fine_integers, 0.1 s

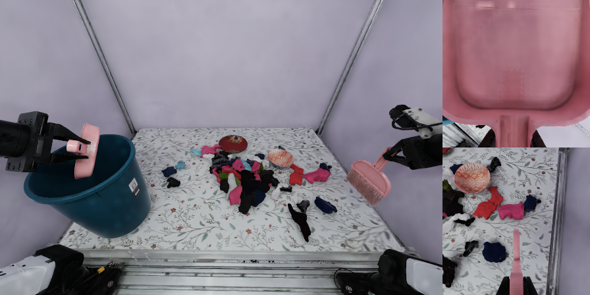R 223 -424 288, 61 6 -79, 19 -98 7, 7. L 173 322 352, 60 -34 -72, 75 -5 66, 26. Camera -92 8 579, 77 2 -64, 2 -100 -1
22347,-42353,28797,29469,3241,10179,750,17312,32168,35158,18475,15316,3438,2550

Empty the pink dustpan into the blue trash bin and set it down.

21845,-42246,28170,29689,3088,9833,0,17121,32273,34963,18554,15308,3455,0
